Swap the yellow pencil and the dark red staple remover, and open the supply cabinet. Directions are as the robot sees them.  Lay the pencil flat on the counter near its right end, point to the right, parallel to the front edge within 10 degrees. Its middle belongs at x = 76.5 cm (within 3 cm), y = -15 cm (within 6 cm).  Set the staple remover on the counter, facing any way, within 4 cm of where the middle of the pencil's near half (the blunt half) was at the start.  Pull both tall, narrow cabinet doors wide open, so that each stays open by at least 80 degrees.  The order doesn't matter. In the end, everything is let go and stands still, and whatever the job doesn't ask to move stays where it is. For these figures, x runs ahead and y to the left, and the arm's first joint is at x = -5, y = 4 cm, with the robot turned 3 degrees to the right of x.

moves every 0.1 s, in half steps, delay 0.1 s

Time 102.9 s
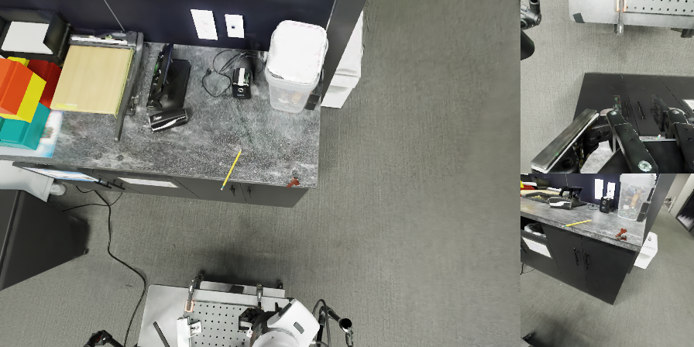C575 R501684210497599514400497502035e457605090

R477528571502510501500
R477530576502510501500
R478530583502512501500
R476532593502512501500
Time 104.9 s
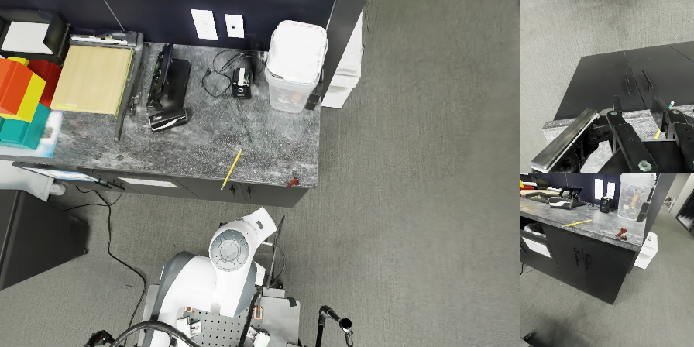C575 R486710259503599515402499522035e460604139

R477532580502510501500
R478536583502510501500
R478538588502512501500
R476540596502512501500
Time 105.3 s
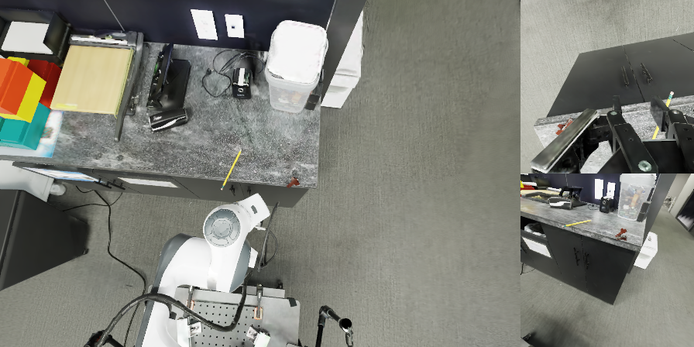C575 R483716269504599515403500526035e460607149

R479534581502510501500
R477536585502510501500
R476538587502512501500
R474542596502512501500
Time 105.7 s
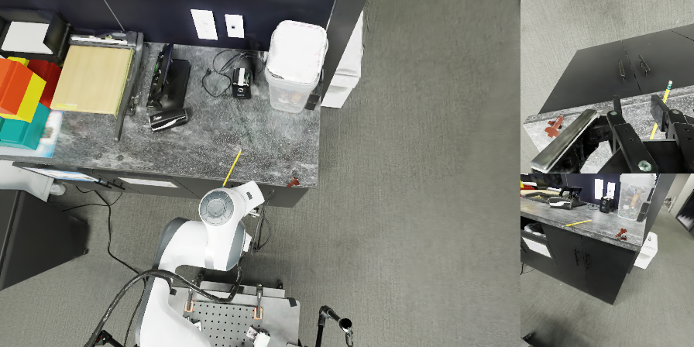C575 R480721279505599515405500530035e459612159

R477534580502510501500
R478540583502510501500
R477542585502512501500
R474546592502512501500
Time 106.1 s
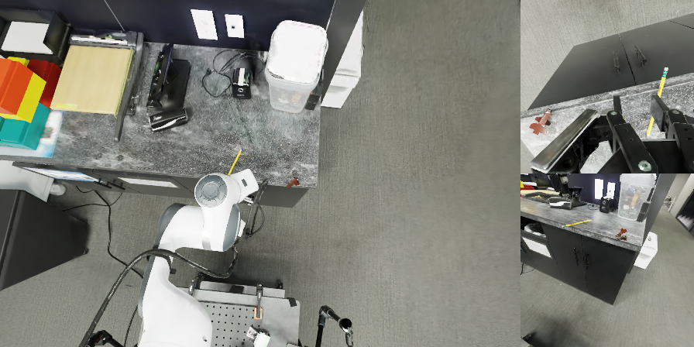C575 R477726289506599516406500534035e458619168

R477538576499510502500
R477544576499510502500
R476550578497510501500
R475554581497512501500
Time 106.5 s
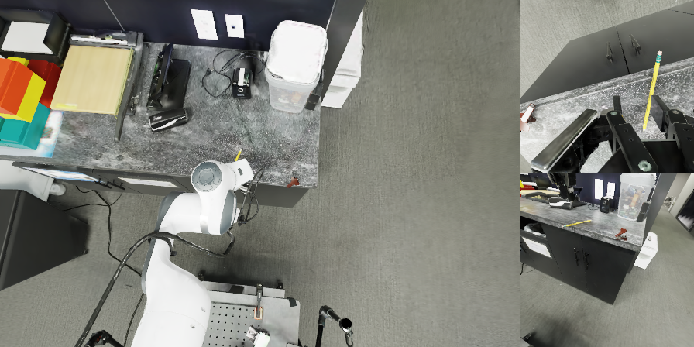C575 R474732300507598517407500537035e457626177

R477546567496510503500
R479548563496508503500
R483544556496506503500
R484540550
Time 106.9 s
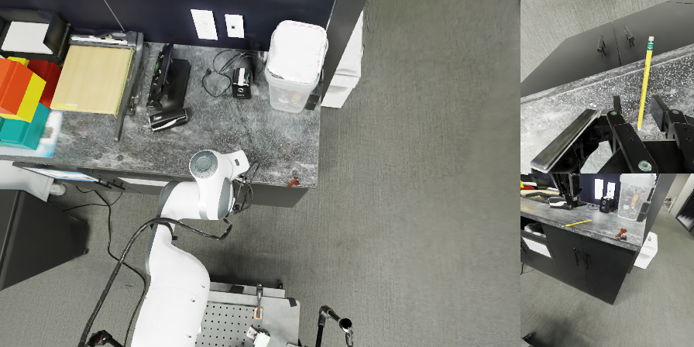C575 R471739308508598517408501540035e456636184

R485536544
R484530537
R485526530
R487522525
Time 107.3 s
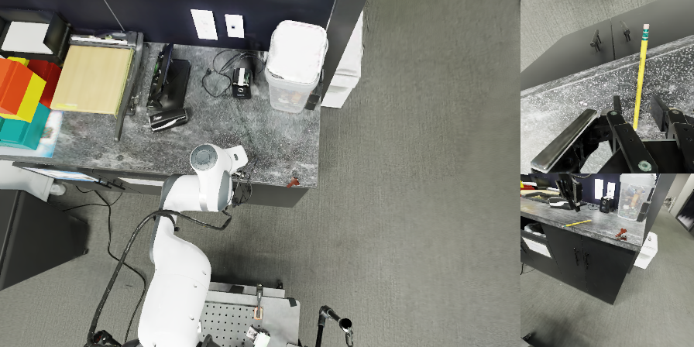C575 R470744314508598517408501540035e456643189

R487520521
R488518519
R487518518
R487518516
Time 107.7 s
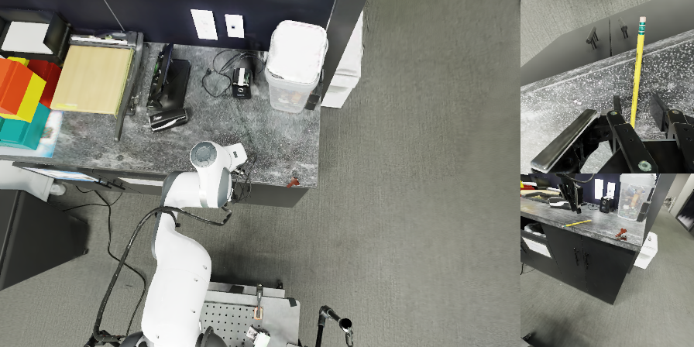C575 R470746317508598517408501540035e455647191

R489514512
R490510506
R491508504
R492504503
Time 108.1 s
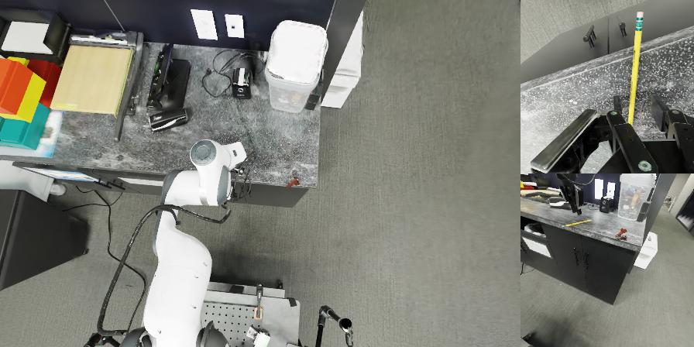C575 R469748318509598517408501540035e455649192

R493504501
R491504500
R494504499
R496504500
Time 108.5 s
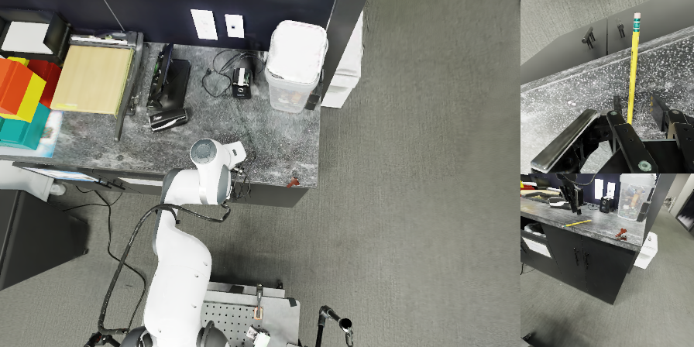C575 R469748318508598516409500541035e455650192

hold
hold
hold
hold
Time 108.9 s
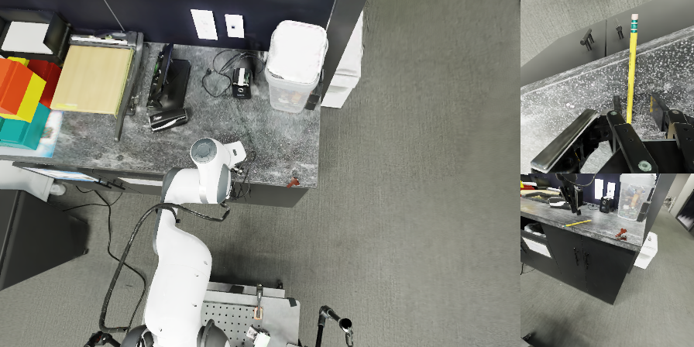C575 R468748318507599515409500542035e455651193

hold
R500504500
R500510500
R499514502
R501518503
R500520504
